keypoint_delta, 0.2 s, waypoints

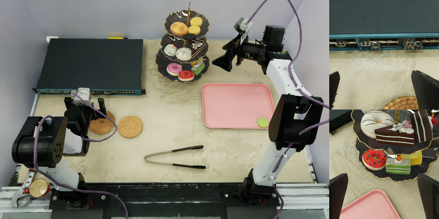R 223 741 636, -82 30 49, 53 7 85, 86. L -291 900 512, 0 23 97, 100 3 -1, 88. Camera 954, 1 88 47, 100 -1 0

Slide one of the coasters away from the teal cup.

R511483447510507552553501530 L500500500500500500500500500
